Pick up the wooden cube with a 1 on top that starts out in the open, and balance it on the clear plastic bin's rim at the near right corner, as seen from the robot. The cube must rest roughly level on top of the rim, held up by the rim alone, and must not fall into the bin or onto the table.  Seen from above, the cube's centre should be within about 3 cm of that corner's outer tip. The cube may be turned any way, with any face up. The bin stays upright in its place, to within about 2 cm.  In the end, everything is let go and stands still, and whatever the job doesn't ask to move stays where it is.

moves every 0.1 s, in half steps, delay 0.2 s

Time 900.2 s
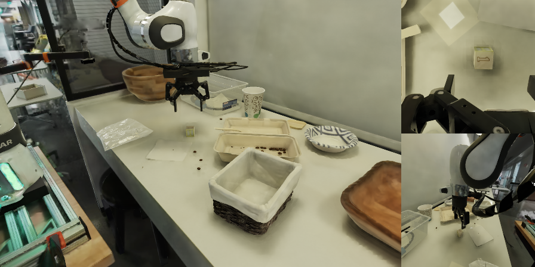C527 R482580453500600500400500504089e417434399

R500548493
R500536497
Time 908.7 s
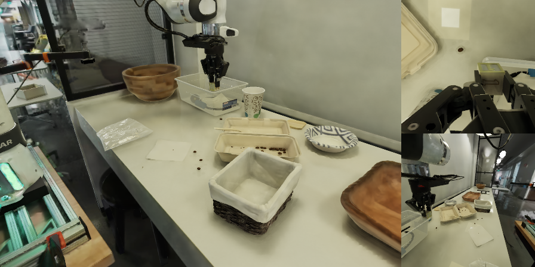C527 R508564489499600498436501577030e425452416

R493502500
R493498498
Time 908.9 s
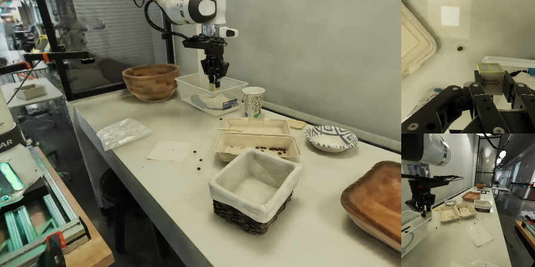C527 R508565489500600499436501577030e425452416

R495496496
R496492495
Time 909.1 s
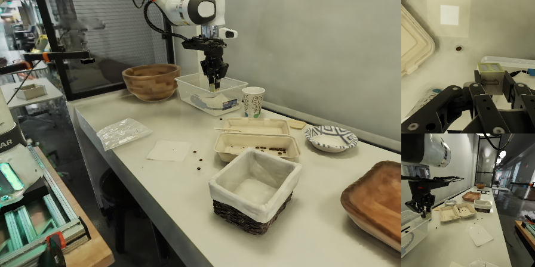C527 R507565489500600499436501577030e425452416

R499492496
R499494496
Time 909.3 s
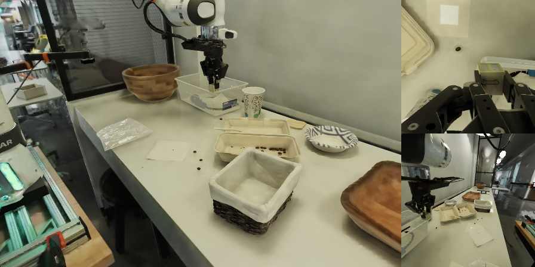C527 R507566489500600500436500577030e425452416

R500496497
hold
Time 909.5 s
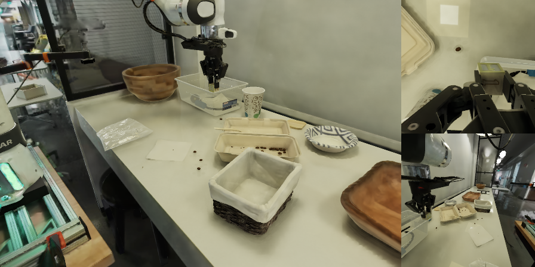C527 R507565489500600500436500577030e425452416

hold
hold
